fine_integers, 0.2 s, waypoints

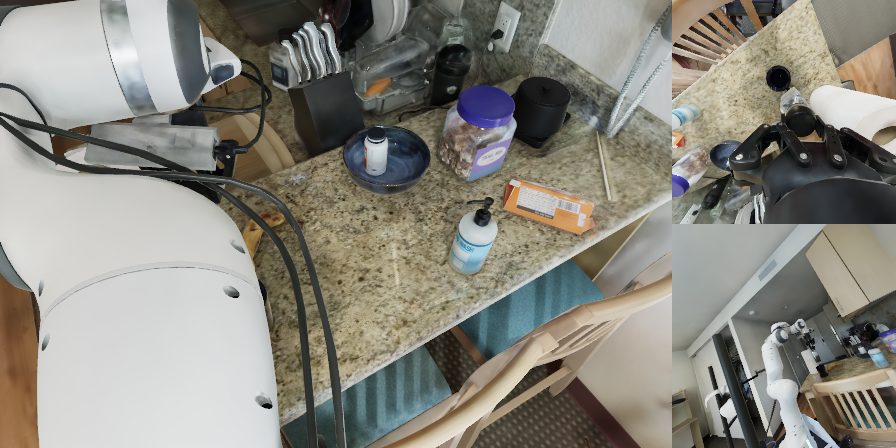R 560 186 286, -2 1 -100, 4 100 1, 52. Camera 127 -25 788, 61 2 -79, 3 -100 0
56021,18570,28635,-681,-31253,-150,5223

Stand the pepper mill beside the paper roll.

53652,21446,28344,-1589,-31359,27,1224
